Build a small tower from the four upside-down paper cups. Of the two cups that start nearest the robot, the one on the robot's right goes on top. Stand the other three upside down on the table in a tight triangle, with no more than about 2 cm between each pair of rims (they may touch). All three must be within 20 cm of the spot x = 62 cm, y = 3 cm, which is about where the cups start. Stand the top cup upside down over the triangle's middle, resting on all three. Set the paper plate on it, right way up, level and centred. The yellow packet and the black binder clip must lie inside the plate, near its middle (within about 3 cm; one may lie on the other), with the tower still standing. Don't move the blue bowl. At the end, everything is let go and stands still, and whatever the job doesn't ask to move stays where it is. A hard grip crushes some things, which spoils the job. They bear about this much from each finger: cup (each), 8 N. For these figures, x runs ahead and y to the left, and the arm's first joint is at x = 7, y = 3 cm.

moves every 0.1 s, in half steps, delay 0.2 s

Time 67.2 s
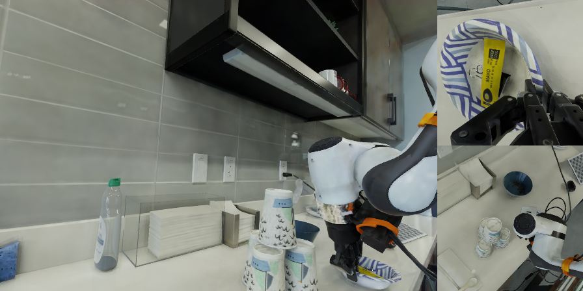C495 R589564390535590526427544447012e627428307

R500436496
R503406494
R509414489
R510432485
R514460480
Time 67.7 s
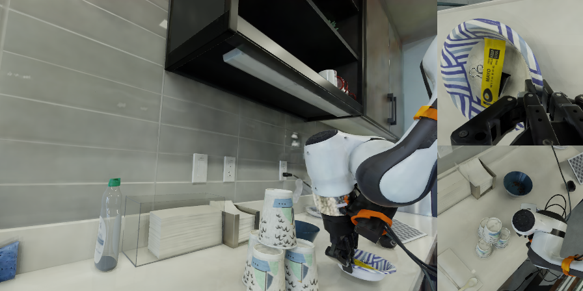C495 R587557392535590527427544448012e629427305

R516478480494498499490
R515486478494498497490
R515488478494498497490
R512486482
R508488487
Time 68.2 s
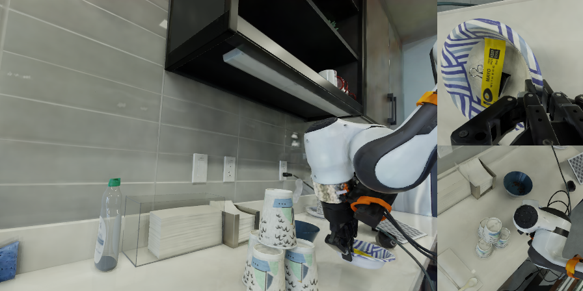C495 R588553391536590526427544447012e631427301

R505492489
R503498494
R502502496
hold
R498504500
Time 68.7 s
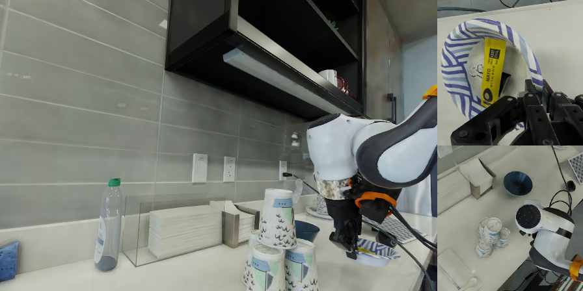C495 R589552389536590526428544447012e633426299

R496502502
R496502502
R496502502
R496502502
R497502504
R498502504
R498502504
R498476504
R498452504
R492410501500498502490
R486376498
R466356486502496500490
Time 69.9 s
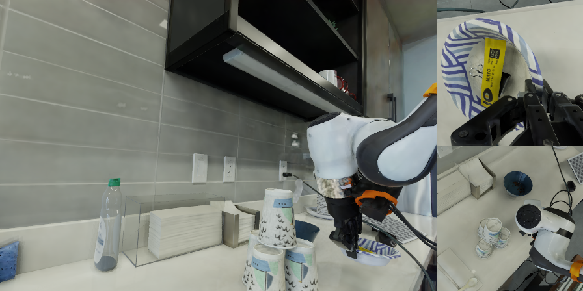C495 R588548389535590525427544447012e634426297

R447350476502494500490
R421368463500494498490
R404386457498494498490
R403414461498494498490
R408436469
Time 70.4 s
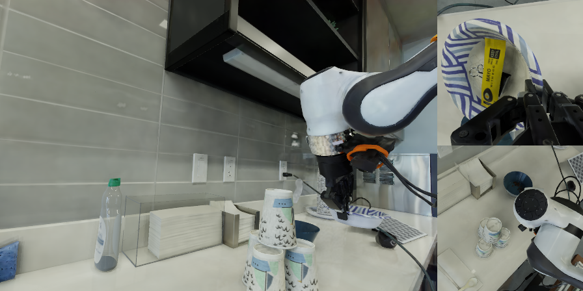C495 R578523385534590528428544446012e639426289

R412452474
R436472488
R434476490
R428474489498504496490
R417468482
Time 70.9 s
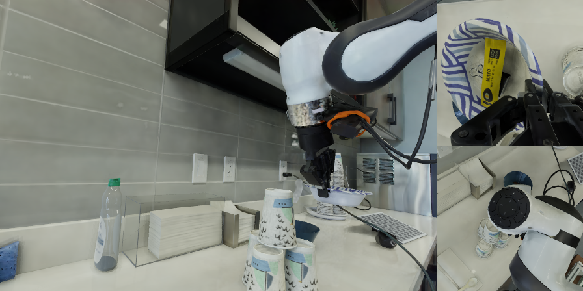C495 R562513378533590529431544442012e636426290

R430474486
R428472485498504498490
R426470485
R415464482498502500490
R432474488
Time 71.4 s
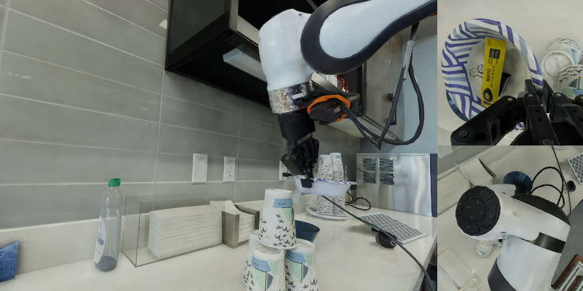C495 R550506373533590529432544441012e630426294

R428472487
R426472485
R415468482
R430476486
R432492488498504498490
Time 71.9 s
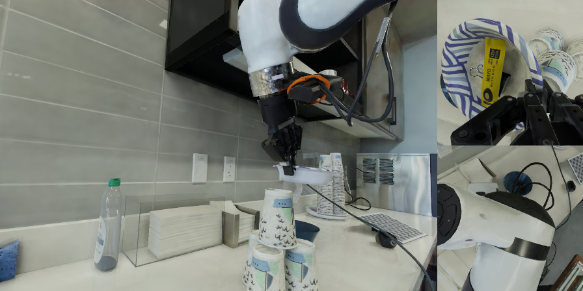C495 R537500368532590530433543440012e624427297

R437506494
R441514495
R447514496
R462520503502506496490
R475522507503504496490
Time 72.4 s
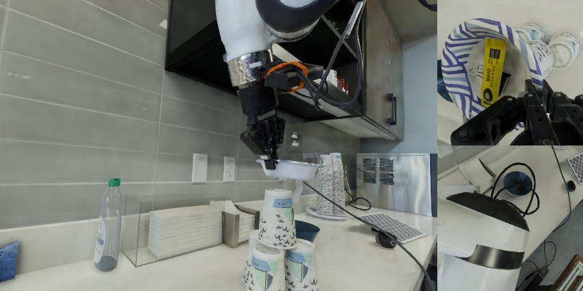C495 R528500364531591528433542439012e619429301

R485522512504504498490
R490520513504504498490
R490516515506504497490
R490518515506504499490
R490520515506504499490
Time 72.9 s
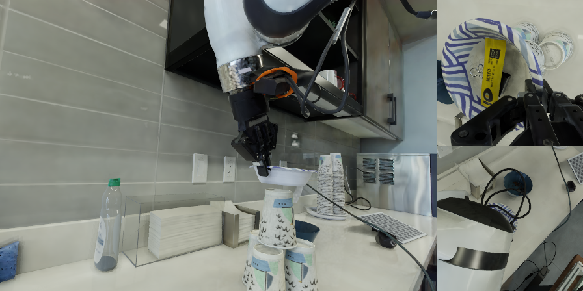C495 R526503364532591527433542439012e616430303

R492520515506504499490
R492518515506504499490
R492514515506502501490
R492512515506502501490
R492510515506502501490
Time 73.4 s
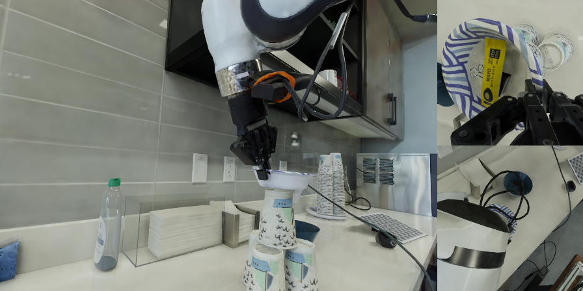C495 R526505364533591526433542439012e615430304

R494510515506502501490
R494510515506502501490
R495510513506502499519
R497508510504502500519
R499504506502502500519
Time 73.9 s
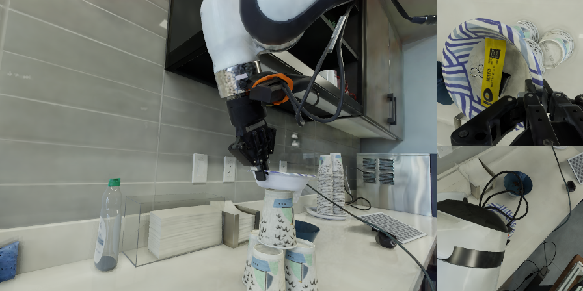C495 R525506365533590528433543440012e614430304

R500500502500500500510
hold
hold
hold
hold
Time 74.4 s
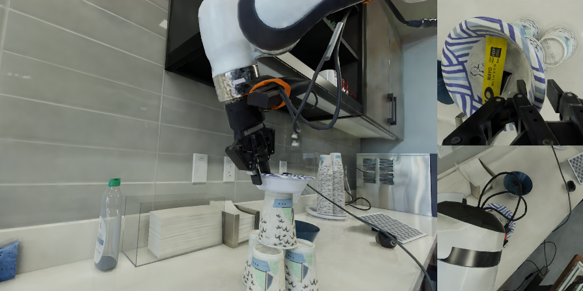C495 R525507366533590529432544441031e614430304

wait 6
R493476493
R484456486
R463436464
R445426446
R441444443498500496540
R442470451498502496540
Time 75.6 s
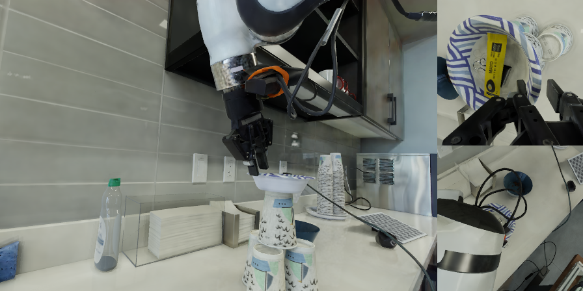C495 R521499362531590530432543441031e613431304

R452496466498504496540
R459506481497506494540
R468508486497506494537
R472506487500506496528
R476504487500506496519
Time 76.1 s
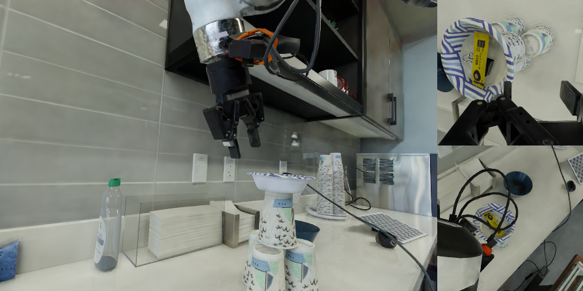C495 R514494355531590530433543439069e608432305

R478502487500506496510
R480502486500506496500
R480504488500506496500
R487506492500506496500
R489506495500506496500
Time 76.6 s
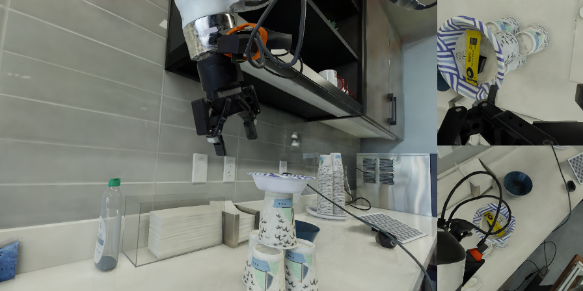C495 R510493352531590530433543439088e605434306

R494506497500506496500
R496506498500506496500
R496506497
R496506497
R496506498
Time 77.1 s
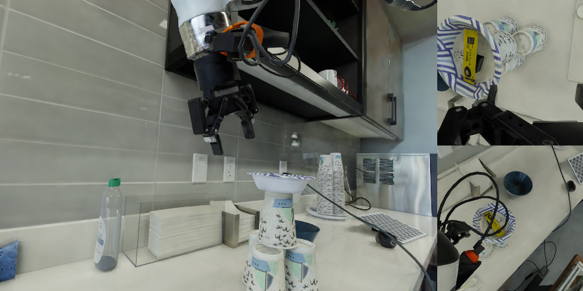C495 R510493352532590529433543440088e604435306

R496504500
hold
hold
hold
hold
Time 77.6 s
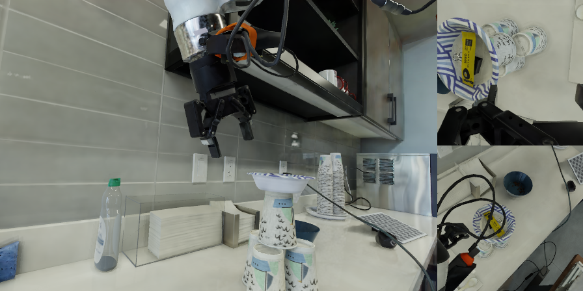C495 R509494352534590529432544441088e602436307

hold
hold
hold
hold
hold
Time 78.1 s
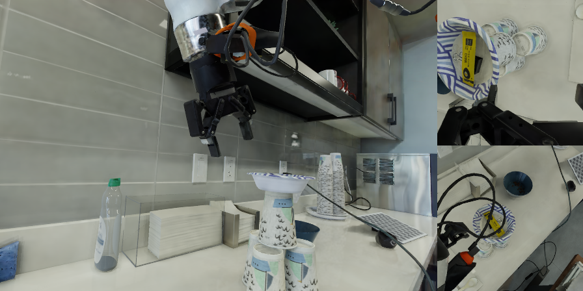C495 R509494352534590529432544441088e601436307

hold
hold
hold
hold
hold
